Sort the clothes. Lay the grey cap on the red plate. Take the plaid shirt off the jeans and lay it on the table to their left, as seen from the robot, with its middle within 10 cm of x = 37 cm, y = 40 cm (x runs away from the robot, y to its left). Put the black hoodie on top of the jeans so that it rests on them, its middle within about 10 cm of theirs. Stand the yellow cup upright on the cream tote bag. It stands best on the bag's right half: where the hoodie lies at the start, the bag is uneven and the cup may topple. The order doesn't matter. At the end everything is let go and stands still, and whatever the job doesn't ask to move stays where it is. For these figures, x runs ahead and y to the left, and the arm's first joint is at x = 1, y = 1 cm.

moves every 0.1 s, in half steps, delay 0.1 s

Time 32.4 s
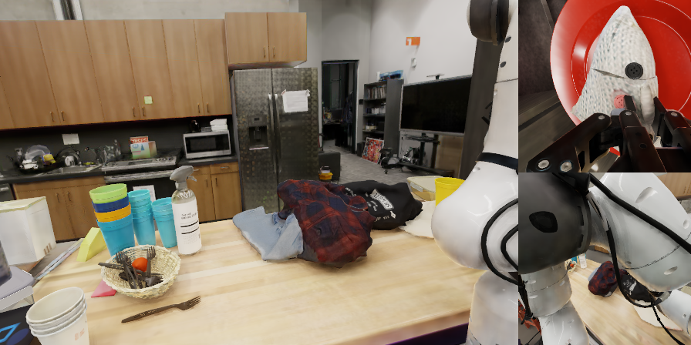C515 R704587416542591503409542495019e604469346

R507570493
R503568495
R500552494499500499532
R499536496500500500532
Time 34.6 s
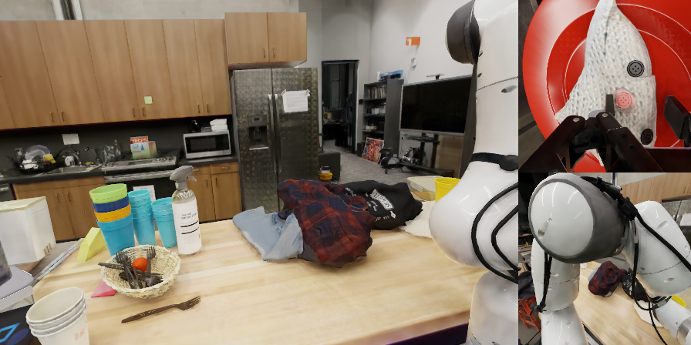C515 R705599415542591503410542494054e605473357

R460352498500502500507
R421342499501502507511
R387348497501500516506
R354376496500496521508
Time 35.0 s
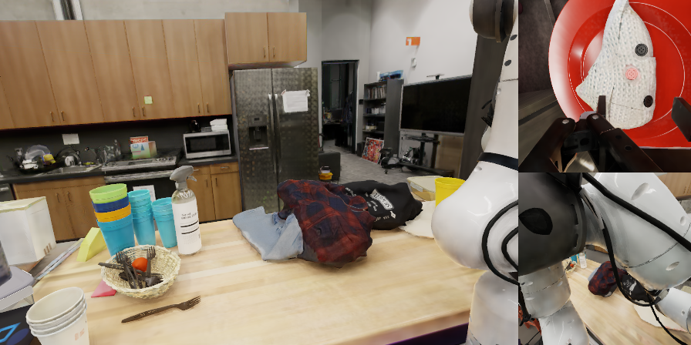C515 R700581417542591502410542492067e604468340

R334402498499494523500
R323422498497494524506
R320436497497494524500
R320440497496496525507
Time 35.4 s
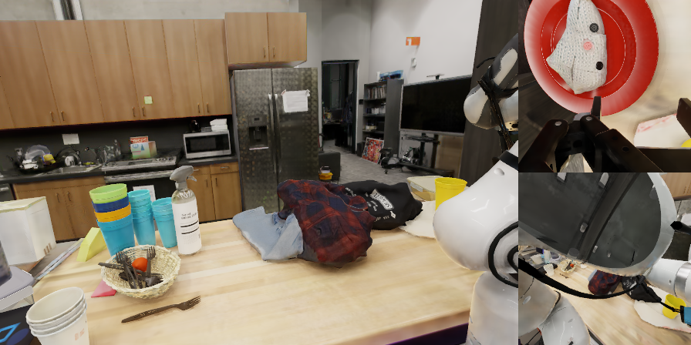C515 R677566419531595503406531486074e603468318

R323442495496496525500
R326444495496496525507
R327446496496496525500
R327450496493496525507
